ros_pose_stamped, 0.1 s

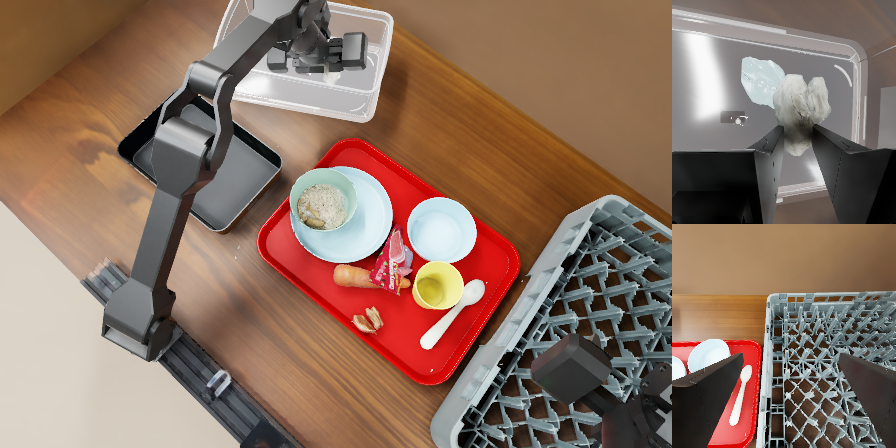R 352 -240 294, 76 3 -64, 3 -100 -1, 86. L 572 371 43, 39 -5 -92, 51 -82 26, 19. Camera 154 0 762, 24 19 -95, 65 -76 1
right_pose: {position: {x: 0.3515, y: -0.2405, z: 0.2944}, orientation: {x: -0.907, y: -0.009, z: -0.421, w: 0.011}}
right_gripper: {position: 0.0860}
left_pose: {position: {x: 0.5720, y: 0.3715, z: 0.0428}, orientation: {x: 0.936, y: 0.288, z: 0.185, w: 0.084}}
left_gripper: {position: 0.0186}

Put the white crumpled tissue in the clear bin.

right_pose: {position: {x: 0.3515, y: -0.2405, z: 0.2941}, orientation: {x: -0.907, y: -0.009, z: -0.421, w: 0.011}}
left_gripper: {position: 0.0378}
